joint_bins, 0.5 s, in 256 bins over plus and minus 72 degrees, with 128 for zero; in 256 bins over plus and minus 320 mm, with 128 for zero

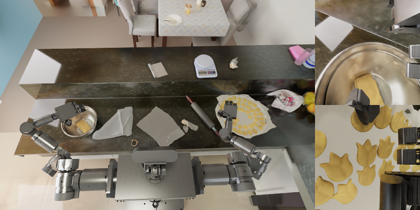R joints -93 42 -133 98 104 62 107, 535 -606 38, 25 -13 -96, -65 72 -26, 39, tips -59 -66 137, -68 -113 135, -44 -130 133, -6 -90 63. L joints -103 -51 -144 80 -94 -113 -82, 455 558 195, 13 35 -93, 87 -49 -6, 75, tips -58 71 137, -72 152 129, -52 182 130, -11 105 32. Camera -102 6 1257, 50 -3 -86, -4 -100 2

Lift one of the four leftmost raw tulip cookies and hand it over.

138 109 120 154 184 130 81 126 128 131 130 126 123 130 126 123 130 128 128 128 128 128 128 128 128 128 128 150 128 128 128 128 128 128 128 128 128 128 128 128
